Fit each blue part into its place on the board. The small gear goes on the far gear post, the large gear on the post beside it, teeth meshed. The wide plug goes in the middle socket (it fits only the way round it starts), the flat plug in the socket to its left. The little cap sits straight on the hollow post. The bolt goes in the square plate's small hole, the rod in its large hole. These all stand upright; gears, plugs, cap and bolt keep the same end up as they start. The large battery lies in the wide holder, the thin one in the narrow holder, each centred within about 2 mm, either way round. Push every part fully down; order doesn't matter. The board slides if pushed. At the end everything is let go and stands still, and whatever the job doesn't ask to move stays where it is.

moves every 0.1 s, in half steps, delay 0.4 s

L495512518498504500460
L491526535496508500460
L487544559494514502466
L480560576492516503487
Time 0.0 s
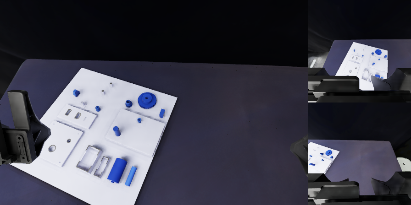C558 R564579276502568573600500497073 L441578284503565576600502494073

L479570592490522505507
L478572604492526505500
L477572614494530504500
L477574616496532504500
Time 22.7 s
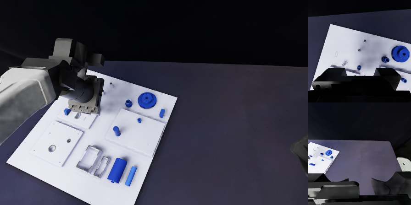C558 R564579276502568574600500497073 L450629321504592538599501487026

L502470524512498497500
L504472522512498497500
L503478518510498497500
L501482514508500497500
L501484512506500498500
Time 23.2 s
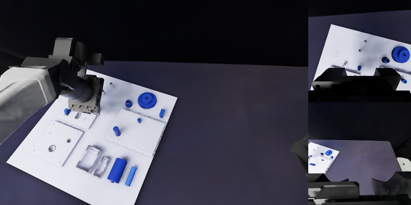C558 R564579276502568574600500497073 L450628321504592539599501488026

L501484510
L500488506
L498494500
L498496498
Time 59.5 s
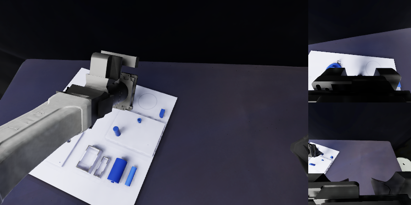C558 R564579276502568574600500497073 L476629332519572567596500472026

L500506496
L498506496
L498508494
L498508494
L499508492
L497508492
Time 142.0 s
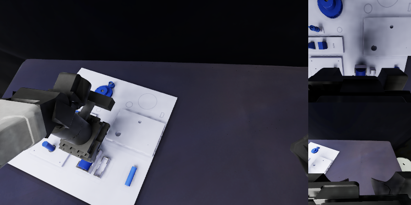C558 R564579276502568574600500497073 L451629286505599513592500462039

L503402516532500493500
L529406506532498493500
L553424490525498492500
L586464467511496493500
L606496449500496494500
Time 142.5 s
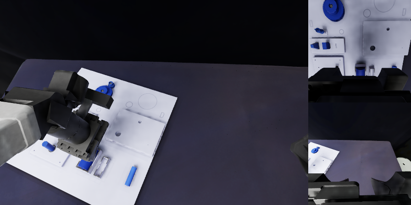C558 R564579276502568574600500497073 L451623287507598520592502462039

L612510443494492495500
L610510443494488495500
L583522457492486501486
L557540465488484505486
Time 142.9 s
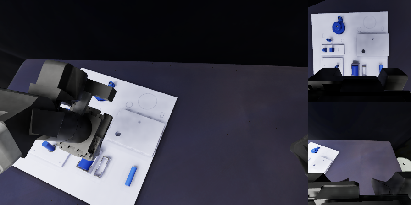C558 R564579276502568574600500497073 L461615285511595529592501460039

L524550478485486509495
L503552488485488511506
L494538497491492511500
L494524498495494508500
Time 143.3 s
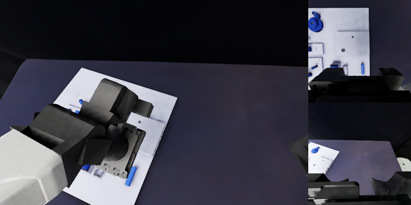C558 R564579276502568574600500497073 L480617275514596523592497460019

L494512500498496506500
L494506502500496506500
L494504502
L494504502
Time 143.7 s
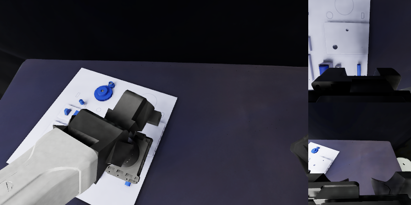C558 R564579276502568574600500497073 L481624274509598517593497464026

L496504502
L496504502
L496502500
hold
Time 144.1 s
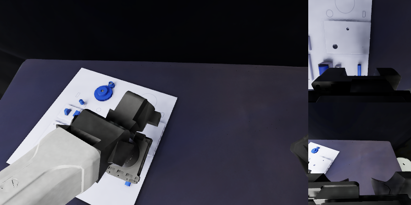C558 R564579276502568574600500497073 L481625274508598517594498465026

hold
hold
hold
L504506504502502498500
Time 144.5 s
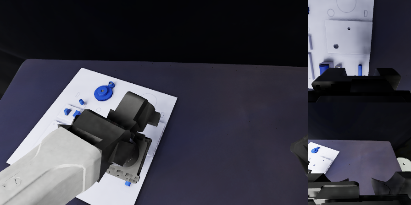C558 R564579276502568574600500497073 L480625274506598517594500466026

L509516507504502496500
L509522509
L506528505
L506530502
L504522500
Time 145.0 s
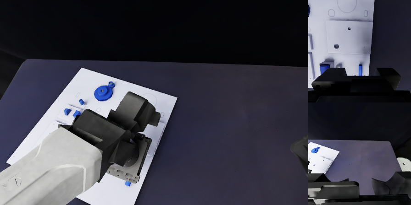C558 R564579276502568574600500497073 L480626274506598518594500466026

L504520500498502498500
L502520498496502500500
L502524496
L502518496
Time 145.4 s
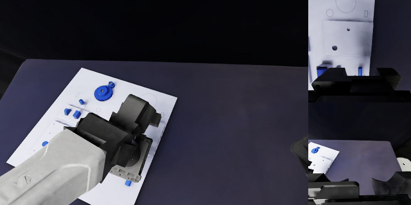C558 R564579276502568574600500497073 L481629275507598518594500466026

L502510498
L502506498
L502506498
L502506498
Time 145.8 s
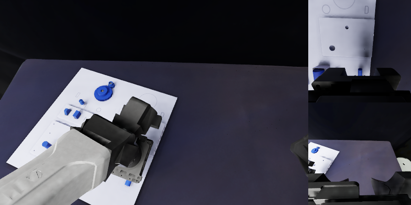C558 R564579276502568574600500497073 L481631275506598517594500465026

L500506496
L500506496
L500504498
hold
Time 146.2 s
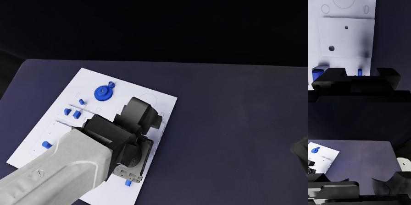C558 R564579276502568574600500497073 L481631275506598517594500465026

hold
hold
hold
hold
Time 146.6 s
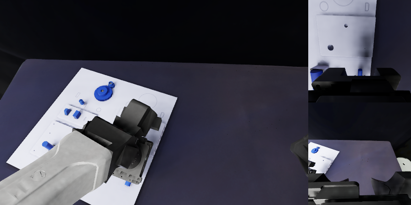C558 R564579276502568574600500497073 L481632275506598517594500465026

L500498500498500500483
L500498500498500500483
L500498500498500500494
hold
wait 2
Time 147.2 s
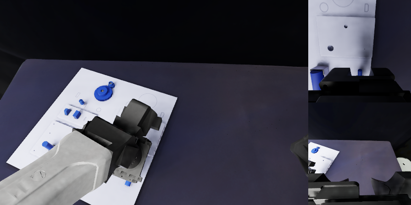C558 R564579276502568574600500497073 L481632275506598517594500465013

L502472506508500495494
L507448509515500491494
L509420515523500486495
L510396519531500483490
L490400521525500486490
